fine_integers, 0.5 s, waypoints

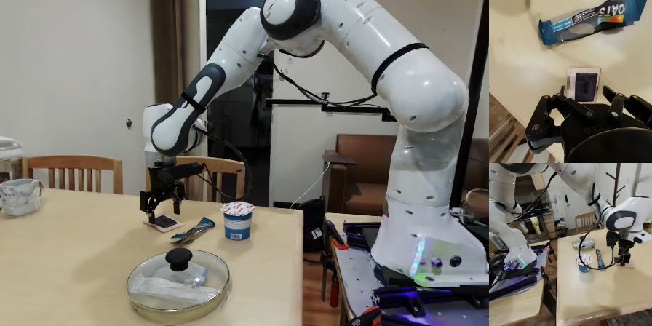R 627 -187 19, -2 1 -100, 48 88 0, 89. Camera 257 614 399, 15 -96 -23, -99 -16 2
62725,-18705,1938,-7773,-30160,-107,8860

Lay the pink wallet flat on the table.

63257,-18942,476,-8126,-30323,91,8856
